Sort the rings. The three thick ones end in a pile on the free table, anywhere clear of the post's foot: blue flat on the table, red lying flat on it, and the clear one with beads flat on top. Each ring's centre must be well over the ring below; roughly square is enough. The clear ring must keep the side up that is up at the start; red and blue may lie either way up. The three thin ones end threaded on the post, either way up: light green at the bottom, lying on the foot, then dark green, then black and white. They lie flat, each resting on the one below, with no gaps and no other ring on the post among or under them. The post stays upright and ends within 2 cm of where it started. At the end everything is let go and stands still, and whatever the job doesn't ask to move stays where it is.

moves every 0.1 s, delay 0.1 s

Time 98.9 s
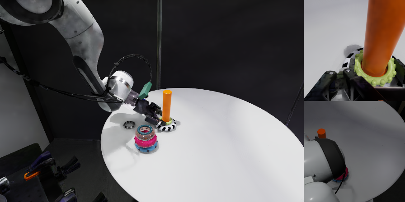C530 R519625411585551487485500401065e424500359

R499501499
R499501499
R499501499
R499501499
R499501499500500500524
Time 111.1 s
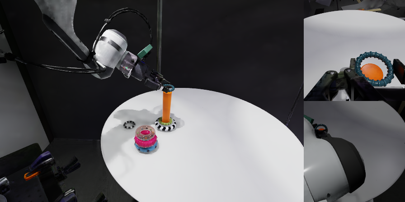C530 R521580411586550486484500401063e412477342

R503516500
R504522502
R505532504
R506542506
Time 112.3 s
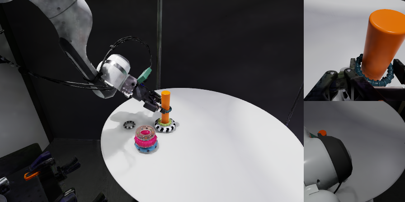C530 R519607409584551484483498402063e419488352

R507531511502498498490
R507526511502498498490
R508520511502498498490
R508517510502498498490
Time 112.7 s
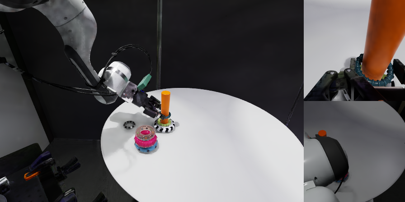C530 R518615409584551484483497402063e420492355

R507516509503498498490
R507517509503498498490
R506517508502498498490
R506518508502498498490
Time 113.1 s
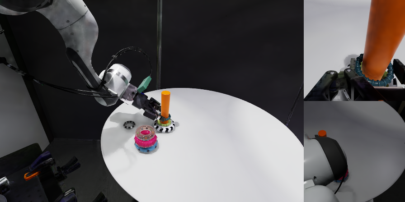C530 R518617409584551484483498402063e421494356

R506516508502498498490
R507513509502498498490
R507510509502498498490
R508508509502498498490
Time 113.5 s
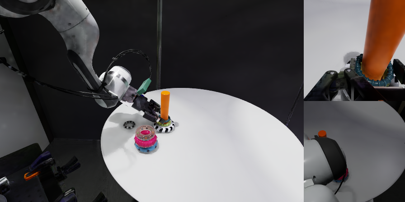C530 R518620409584552484483497402063e422495357

R508507509502498498490
R507507509502498498490
R506508508502498498490
R505507506
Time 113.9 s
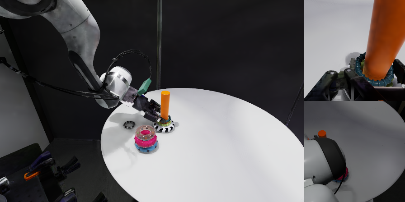C530 R519620410585551485483499401063e422496358

R503505504
R501501502
R500499501
hold
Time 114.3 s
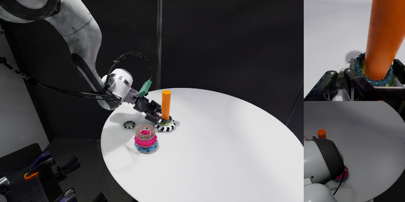C530 R520622411586550486484500401063e422498359

hold
R499499499
R499499499
R499499499
R499499499
R499499499
R499499499
R499499499
R499499499
R499499499
R499499499
R499499498
R499499498
R499499498
R499499498500500500525
R499499498500500500525
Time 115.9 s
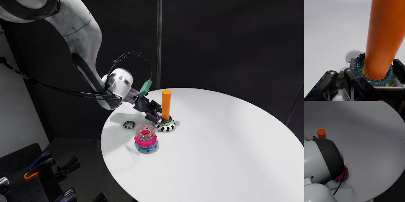C530 R520622411586550487485500401063e422498359

R499499498500500500525
R500499499500500500518
R500499499500500500508
hold
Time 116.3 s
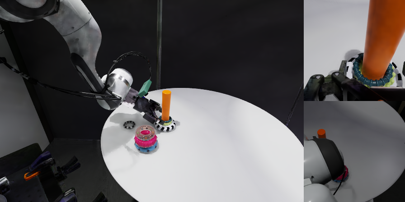C530 R519622411585550487485500401088e422497359

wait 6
R493495502
R485489503
R468479506
R452470508
R444471506
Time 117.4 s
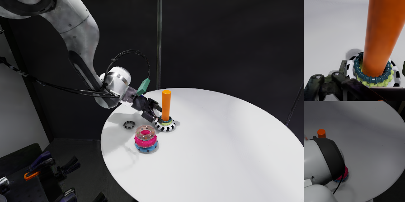C530 R516619412585551488486501401088e420495358

R440475502499502499500
R441482498498503499500
R458489494498503498500
R460493493498503498500
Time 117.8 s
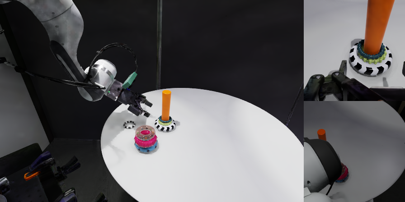C530 R500613415585551490488501401088e413488355

R459496493498504499500
R454498494499504499500
R462497495499503499500
R460497496499503498500
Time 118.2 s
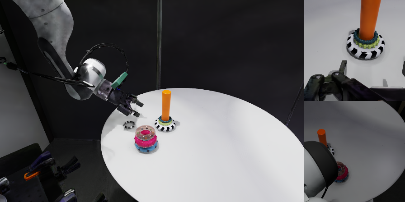C530 R489613415585552489487501401088e409485355

R459497495499503498500
R457497495499504498500
R464497496498503498500
R470502496498503498500
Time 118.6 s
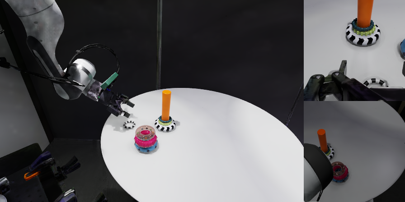C530 R477614415585551489487501401088e405483355

R477506495499503498500
R482509495499503499500
R484510495499504499500
R489508496498504498500
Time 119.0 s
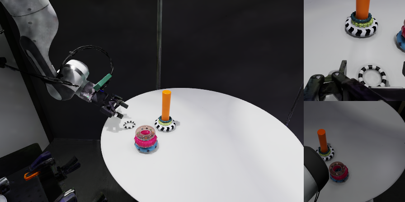C530 R471615414585551490488501401088e402483355

R493510497498504498500
R496512498498503498500
R497514498498503498500
R498514499498503498500
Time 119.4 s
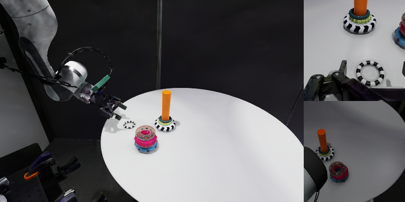C530 R469617413585552489487501401088e402483356

R499514500498503498500
R500513502499502498500
R501510504499502498500
R501507505499502498500
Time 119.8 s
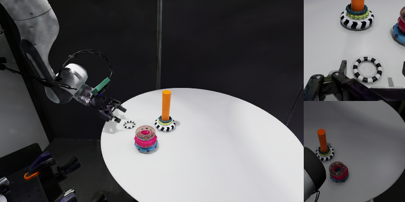C530 R468620412585552488486500401088e403484357

R502505506499502497500
R502505505499502497500
R501505505499502497500
R501505504499502497500
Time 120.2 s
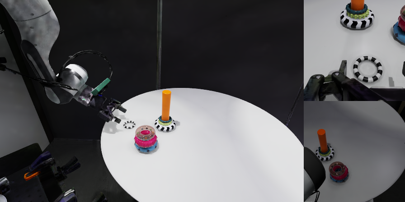C530 R468620412585552488486501401088e403485358

R501504504
R500504503
R500502501
hold
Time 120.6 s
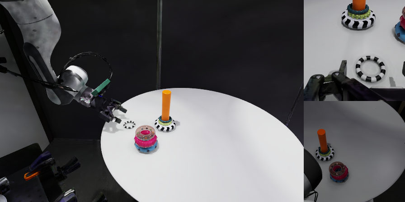C530 R468621414586550487485500401088e403487360

R500499498
R501498498
R500498498
R500498499
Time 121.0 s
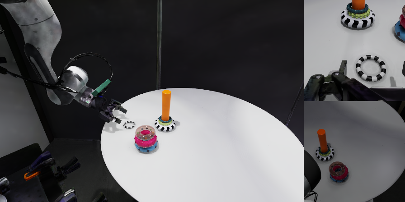C530 R469622414586549486484500401088e403488360

R500498499
R499498499
R499498499
R499498500
R499498499
R499498499
R500498499
R499498499
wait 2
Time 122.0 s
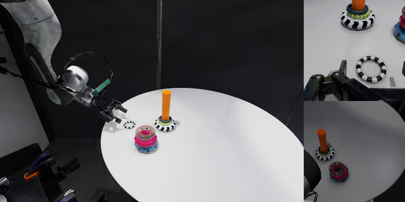C530 R469621414586549486484501401088e403487360

hold
hold
hold
hold
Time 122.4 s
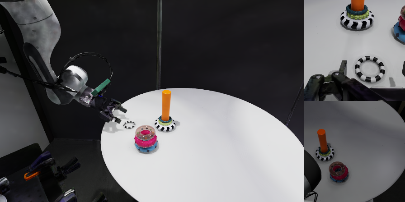C530 R468621413586549486484500401088e402487360

hold
hold
R505506500500499501487
R509510498500499501487
R514515497500499501490
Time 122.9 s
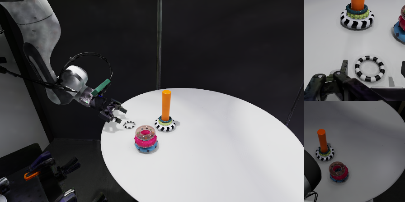C530 R469621413586550486484500401080e403487360

R517518497
R517520499
R514519501
R512519504
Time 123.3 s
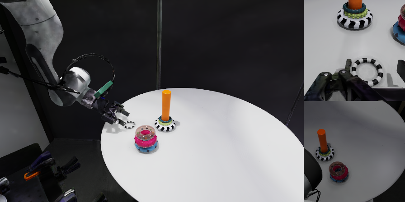C530 R471623411585551486484499401075e403488360

R511519506
R511519507
R510520507
R510521507
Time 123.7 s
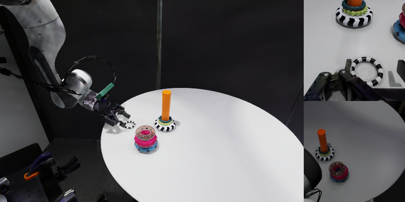C530 R472626410585551485484498401075e404489361

R509521507
R509518507
R508515507
R508512507
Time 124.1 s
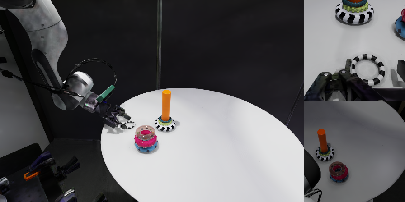C530 R473628410585551485485497401075e405491363

R508511507
R506510505
R504508503
R501505502
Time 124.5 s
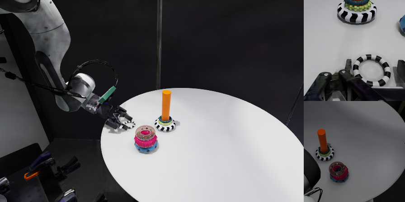C530 R475630411585550487485500401075e406493364

R498501502
R497499501
R497499500
R498499499
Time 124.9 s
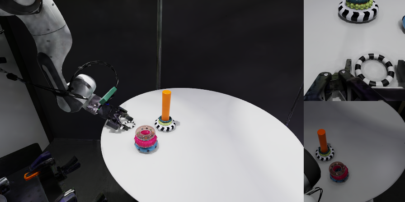C530 R475631412585550487485500401075e407494364

R498499499
R498499499499500500460
R498499499499500500460
R498500499499500500460
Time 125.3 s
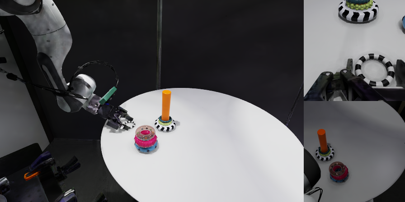C530 R475631412586550487485500401066e407494364

R499501498500501500460
R499501498500501500460
R499501498500501500460
R499501498500501500460
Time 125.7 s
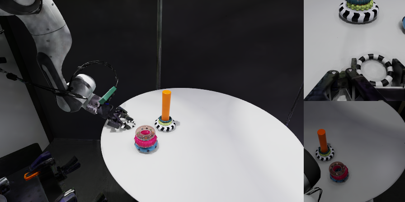C530 R475631412586550487485500401060e407494364

R499501498
R499501498
R499501498
R499501498
R499492498
R498482498
R501463498
R504443497
R514425495
R521415492
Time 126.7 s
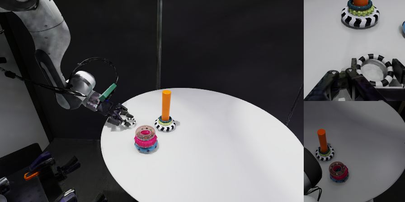C530 R476625414586550487484502401060e406491362

R516433489
R518435487497499502490
R519437486497499502490
R524431488497499502490
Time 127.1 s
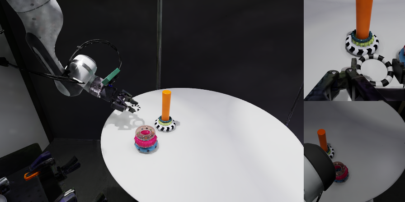C530 R483606414586549487484502401060e405481352

R528424488498499502490
R534427488498499502490
R538432488498499503490
R542453490498499503490
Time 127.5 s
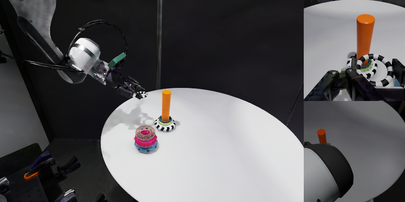C530 R493587413587548487484502401060e403474342

R545471492498499502490
R539486494
R536496497
R533501501
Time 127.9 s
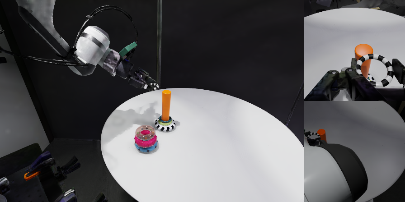C530 R505578410586550486483502401060e405472338

R531502504498498501490
R528502504498498500490
R525500504498498500490
R518498504498497500490
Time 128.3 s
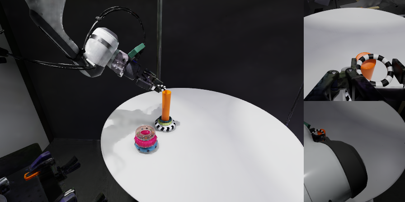C530 R513580410585550485482502402060e408474340

R515497504498497500490
R514496504498497500490
R514495504498497500490
R515495503498497500490
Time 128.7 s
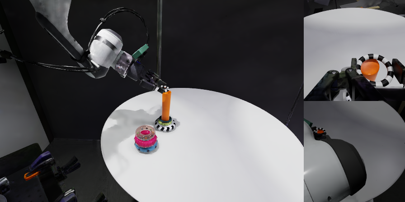C530 R516581410585551485482502402060e410476341

R516496503498497500490
R514496502497497499490
R511496503497497499490
R508495503498497499490
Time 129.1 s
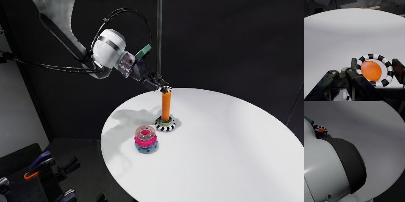C530 R519581410585551486482502402060e411477341

R506494503498497500490
R506493503498497500490
R506493503498498500490
R505494502
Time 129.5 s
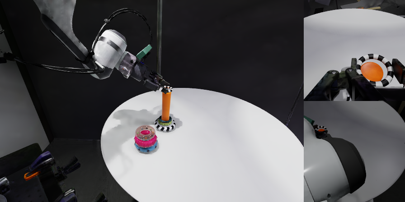C530 R520581410585551486483501401060e411477342

R502496501
hold
R498500501
R498500501
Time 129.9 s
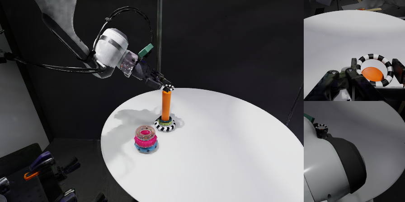C530 R521580410585550486484500401060e412477342

R498500501
hold
hold
hold
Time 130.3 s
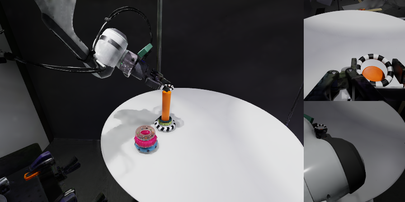C530 R521579411586550487485500401060e411477342

hold
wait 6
R500505498
R500510498
R500516498
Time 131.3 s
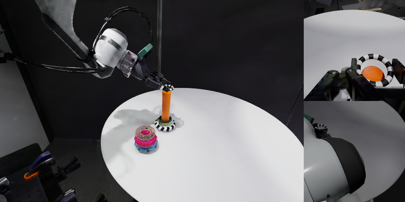C530 R521580411585550486485500401060e411477342

R501520499
R501527501
R502532504
R503539506
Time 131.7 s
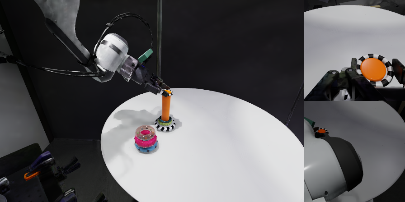C530 R520586410584552485484498401060e413479344

R504544508502499497490
R505539508502498497490
R504540508502498497490
R504538508502499498490
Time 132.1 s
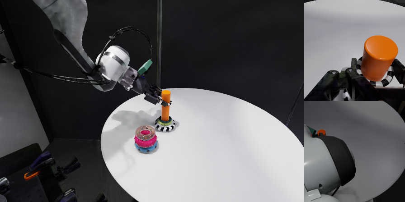C530 R519599410584551485483498401060e416484349

R503534508502499498490
R503530507502499498490
R503525506502498498490
R503520505502498497490
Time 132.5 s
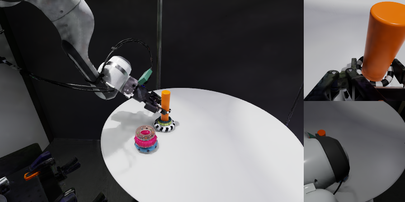C530 R519609410584552484483498401060e419490354

R503516505502498497490
R503511505502499498490
R503508505502499498490
R503507504502499498490
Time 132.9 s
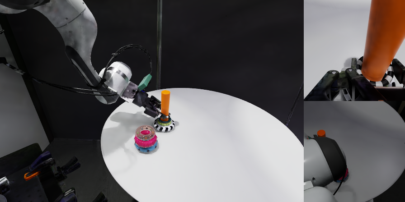C530 R519615410584552485483498401060e420493356

R502507503502499498490
R502508503502498498490
R502508503502498497490
R502505504502498498490
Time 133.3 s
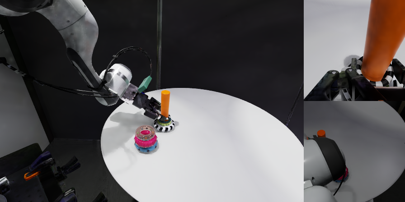C530 R518617410584552485483498401060e421494357

R503503504502499498490
R503500504502499498490
R503499504502499498490
R503499504502499498490
